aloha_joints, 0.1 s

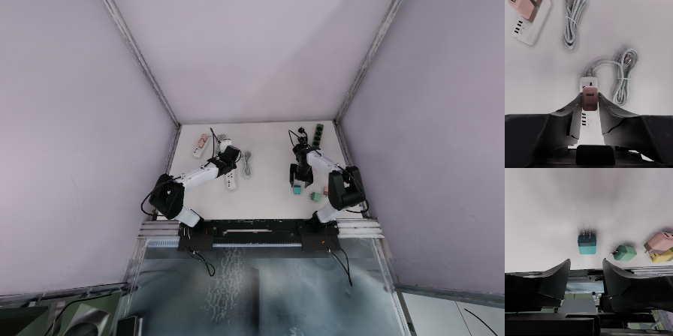R joints 15 91 59 -59 0 22, 218 -232 71, 0 0 -100, -10 -99 0, 62. L joints -36 87 55 -20 -32 -32, 337 156 115, 73 13 -67, 15 -99 -2, 26. Camera -190 -9 958, 50 3 -86, 0 -100 -4
[-0.620, 1.526, 0.955, -0.344, -0.561, -0.557, 0.32, 0.264, 1.581, 1.022, -1.035, -0.007, 0.377, 0.75]

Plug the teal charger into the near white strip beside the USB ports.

[-0.606, 1.548, 0.963, -0.304, -0.557, -0.544, 0.13, 0.260, 1.651, 0.978, -0.913, -0.007, 0.351, 0.77]
